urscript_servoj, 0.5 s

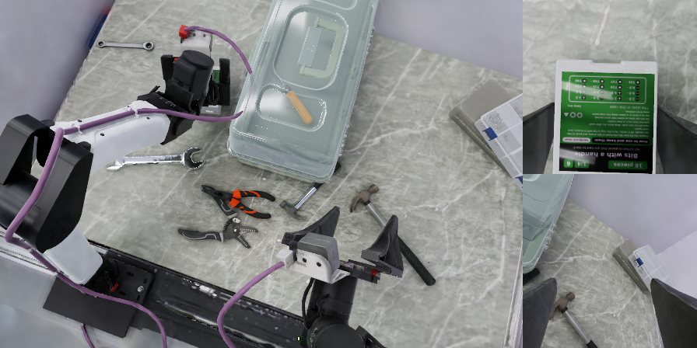R joints 67 65 29 34 64 -39, 254 -119 245, 100 5 -1, 5 -76 64, 89. L joints -11 112 61 8 -21 -18, 471 259 33, 74 21 -63, 27 -96 0, 88. Camera 160 16 763, 20 6 -98, 33 -95 1
servoj([1.1723, 1.1360, 0.5144, 0.5988, 1.1169, -0.6842]) # right
rq_move(0) # right
servoj([-0.1986, 1.9581, 1.0641, 0.1404, -0.3693, -0.3119]) # left
rq_move(0) # left

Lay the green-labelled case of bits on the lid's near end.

servoj([-0.1971, 1.9578, 1.0571, 0.1367, -0.3681, -0.3128]) # left
